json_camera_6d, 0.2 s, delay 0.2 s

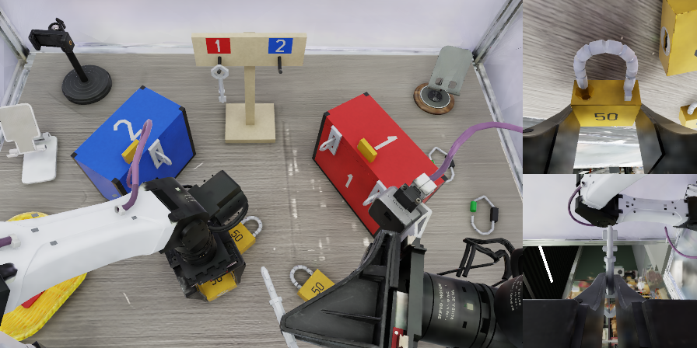R 32 123 331, -97 -20 11, -1 49 87, 7. L -75 191 677, 8 50 86, 88 -44 17, 54. Camera 720, 2 -48 -88
{"right": {"position": [0.032, 0.123, 0.331], "rotation": [0.228, -0.849, 0.476, -0.005, 0.488, 0.873], "gripper": 0.007}, "left": {"position": [-0.075, 0.191, 0.677], "rotation": [-0.465, -0.743, 0.481, 0.881, -0.439, 0.174], "gripper": 0.054}}

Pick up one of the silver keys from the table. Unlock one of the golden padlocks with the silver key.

{"right": {"position": [0.033, 0.122, 0.328], "rotation": [0.226, -0.851, 0.474, -0.015, 0.484, 0.875], "gripper": 0.000}, "left": {"position": [-0.089, 0.212, 0.685], "rotation": [-0.470, -0.729, 0.498, 0.882, -0.406, 0.239], "gripper": 0.013}}
